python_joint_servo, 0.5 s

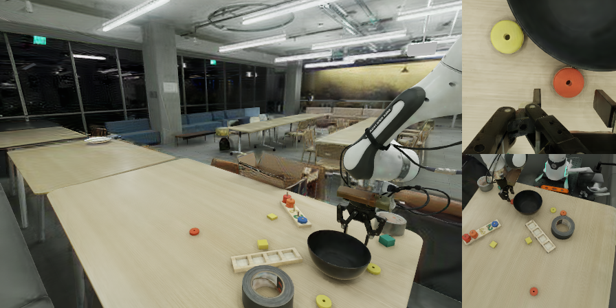R joints -8 -1 -22 -152 14 147 44, 357 -182 41, 0 17 -98, 100 6 1, 56. Camera 189 554 508, 69 -68 -26, -71 -71 -1
arm.servo_j([-0.145, -0.012, -0.378, -2.656, 0.250, 2.565, 0.770])
arm.gripper.move(0.056)

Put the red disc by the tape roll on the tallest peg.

arm.servo_j([-0.146, 0.004, -0.374, -2.637, 0.258, 2.556, 0.780])
